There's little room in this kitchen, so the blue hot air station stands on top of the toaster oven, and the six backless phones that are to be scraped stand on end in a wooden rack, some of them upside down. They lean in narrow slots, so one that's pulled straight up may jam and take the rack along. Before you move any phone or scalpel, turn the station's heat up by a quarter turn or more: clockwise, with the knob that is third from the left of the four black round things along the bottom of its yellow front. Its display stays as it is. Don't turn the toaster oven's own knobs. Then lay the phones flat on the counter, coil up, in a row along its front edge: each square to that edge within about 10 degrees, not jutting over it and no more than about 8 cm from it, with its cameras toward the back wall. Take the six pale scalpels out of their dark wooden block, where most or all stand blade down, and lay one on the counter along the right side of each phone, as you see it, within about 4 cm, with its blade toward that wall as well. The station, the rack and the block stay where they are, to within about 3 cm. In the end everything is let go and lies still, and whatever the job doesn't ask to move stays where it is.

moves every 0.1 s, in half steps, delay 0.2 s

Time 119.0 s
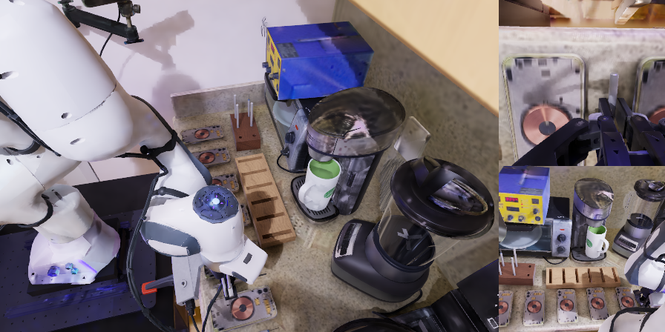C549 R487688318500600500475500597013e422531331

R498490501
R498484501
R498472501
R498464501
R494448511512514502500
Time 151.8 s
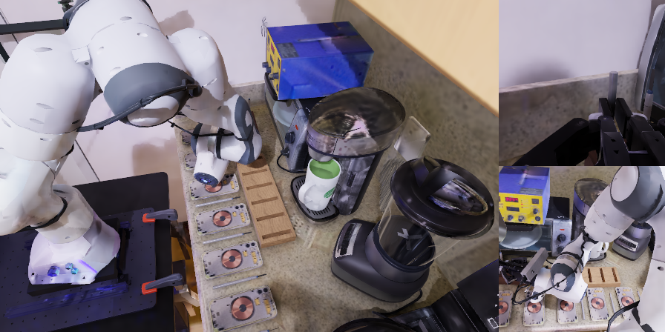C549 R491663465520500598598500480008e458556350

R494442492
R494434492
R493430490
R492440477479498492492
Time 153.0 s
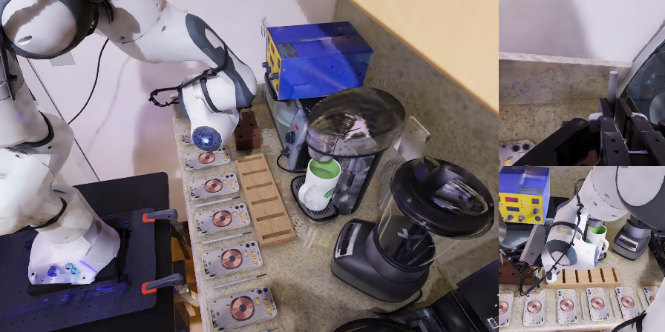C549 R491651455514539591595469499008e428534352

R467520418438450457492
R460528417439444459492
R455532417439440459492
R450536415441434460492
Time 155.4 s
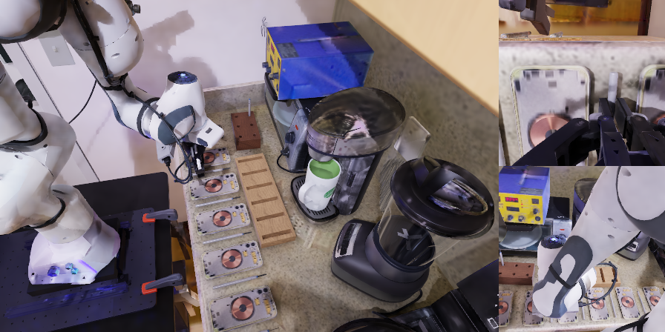C549 R462688406500600499476501597008e421531353

R504502505
hold
hold
hold
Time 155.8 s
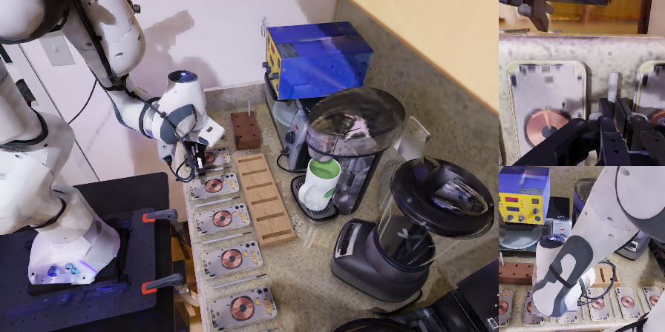C549 R462688407500600499475501597008e422531353

hold
hold
hold
R500498500499500498514
R500498500499500498509
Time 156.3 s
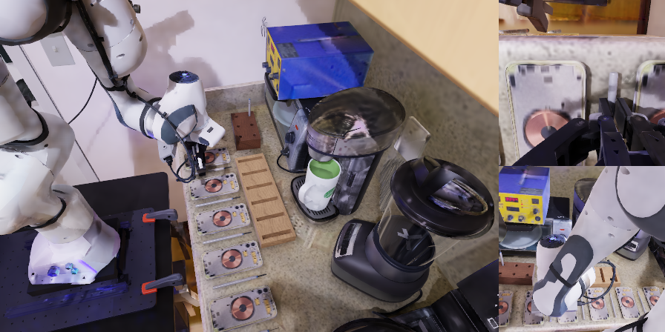C549 R462688407500600500475500597008e422531353

R500496500500500500508
R501496497
R501490497
R501486497
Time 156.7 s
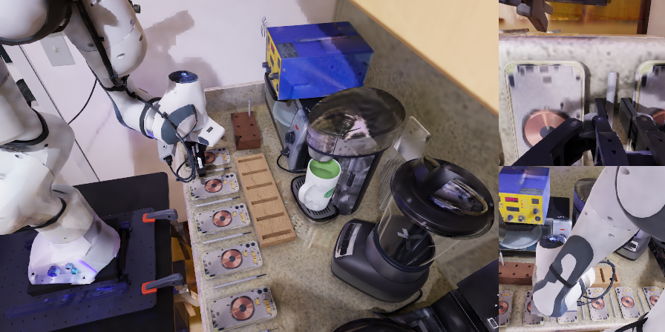C549 R462688407500600500475500597017e422531353

R501474497
R501464493
R518448497507518497500
R532434497514538496500
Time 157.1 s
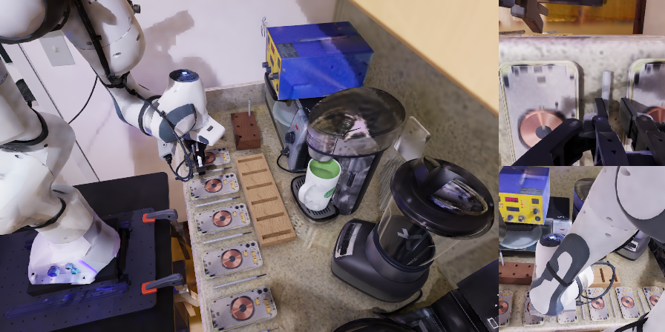C549 R462687409499600502477498597017e420531353

R549430507525560498500
R557430517534572498500
R561436535541576504500
R563444551547576508500
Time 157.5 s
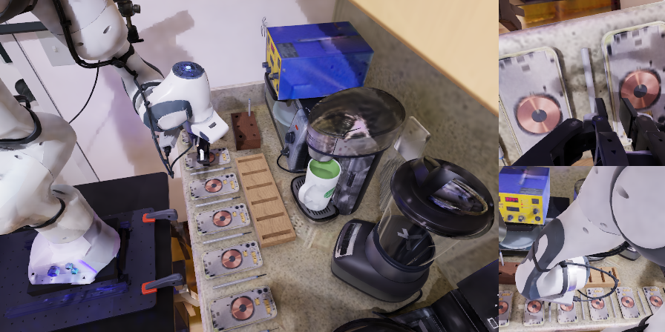C549 R468678413500599513501487599017e411529355

R566454563554574514500
R565462570558572519500
R564472577560568524500
R562480582565564529500
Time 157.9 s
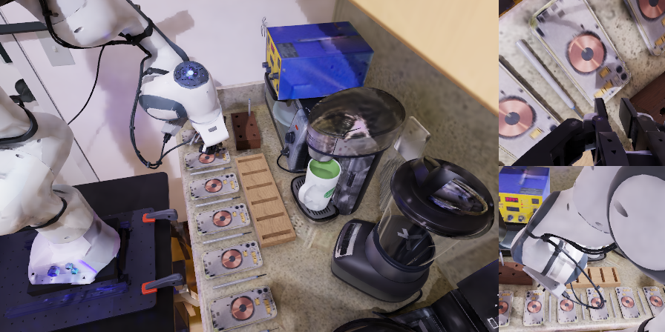C549 R477669420507593536542465584017e407528356

R557488587569558533500
R555490587572554534500
R556490585574550536500
R555490581575546537500
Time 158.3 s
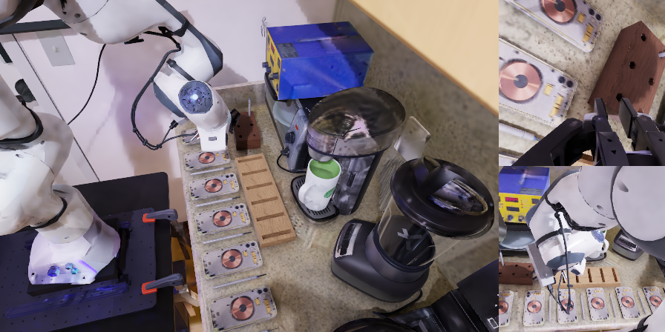C549 R484665429511581557569453554017e414529355

R550492576576542539500
R549492573577538541500
R545494568578532540500
R542494562579530542500
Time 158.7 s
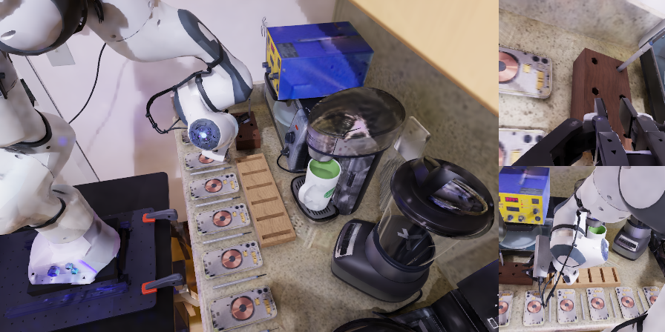C549 R491664441514556582590459513017e429534351

R539496555579526542500
R537496551577522543500
R536494548568518536500
R534494544557514530500
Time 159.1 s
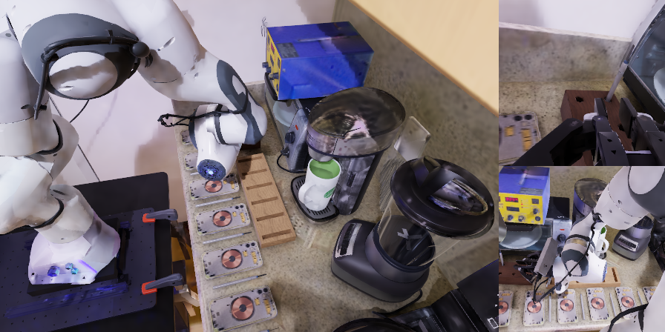C549 R494664449516526595597479490017e446544345

R528490534538508518500
R522486521524504511500
R520480511515504504500
R518474505512502502500
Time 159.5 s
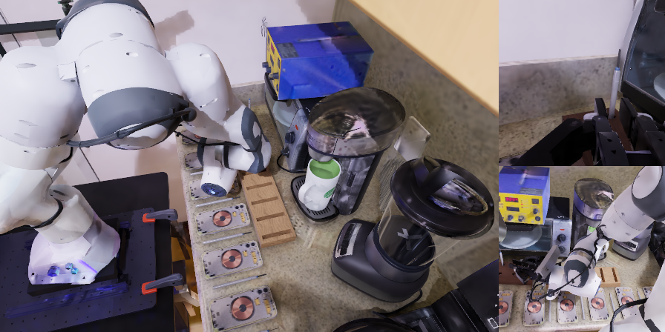C549 R496666454519506598598497481017e459557340

R514472503509502501500
R512474502508502499500
R508480499506502499500
R504486498
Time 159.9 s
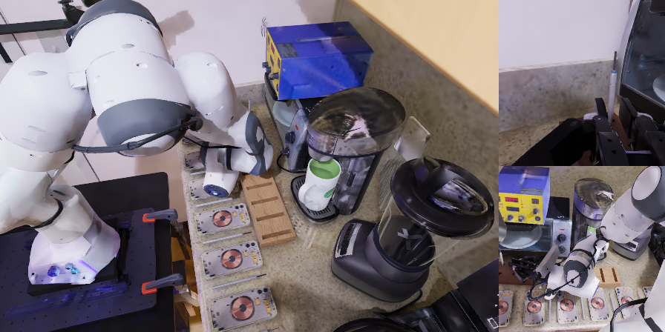C549 R497665455519502598598499481017e461559339

R500490500
R498494501
R496496502
R496500500
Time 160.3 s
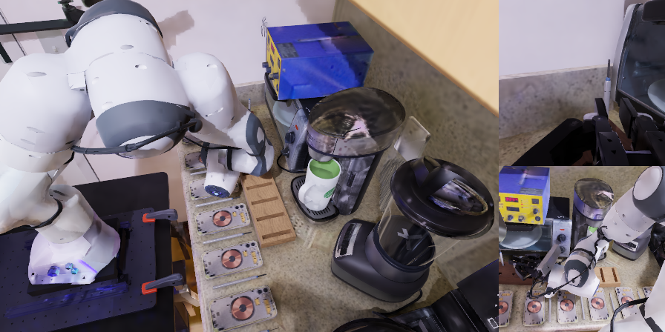C549 R499663455520500598598500480017e461559338

hold
hold
R497502497
hold
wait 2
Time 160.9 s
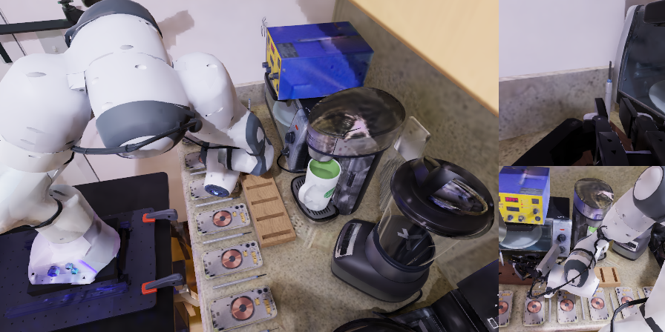C549 R498663455520500598598500480017e461559338

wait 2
R509498520499500498514
R518498542499500498514
R524500555499500498511
R528506564
